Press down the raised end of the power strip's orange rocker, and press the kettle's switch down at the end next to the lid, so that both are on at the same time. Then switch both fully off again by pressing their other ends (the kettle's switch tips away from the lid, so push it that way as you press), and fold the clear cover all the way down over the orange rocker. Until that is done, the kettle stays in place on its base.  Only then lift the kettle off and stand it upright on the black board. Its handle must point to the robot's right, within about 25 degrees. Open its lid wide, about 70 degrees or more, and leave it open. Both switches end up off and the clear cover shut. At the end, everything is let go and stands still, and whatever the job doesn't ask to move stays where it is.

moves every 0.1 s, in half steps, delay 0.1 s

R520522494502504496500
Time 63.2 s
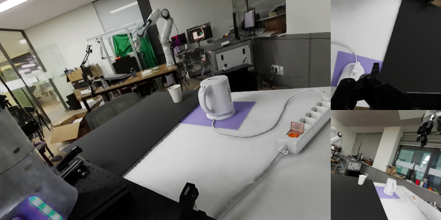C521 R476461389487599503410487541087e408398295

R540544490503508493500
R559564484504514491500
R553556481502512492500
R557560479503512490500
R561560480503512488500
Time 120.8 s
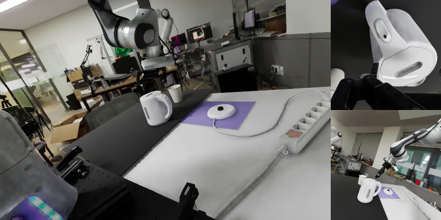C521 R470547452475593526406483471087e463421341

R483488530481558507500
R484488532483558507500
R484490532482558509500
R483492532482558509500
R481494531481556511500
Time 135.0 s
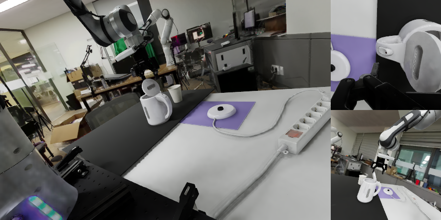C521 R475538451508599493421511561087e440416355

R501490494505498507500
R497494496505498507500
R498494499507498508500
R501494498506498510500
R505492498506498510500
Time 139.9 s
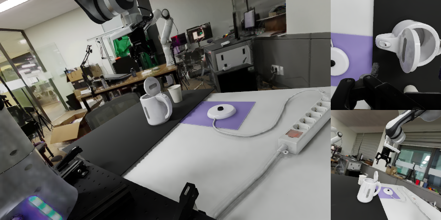C521 R474520451499600499420500560087e437409346

done
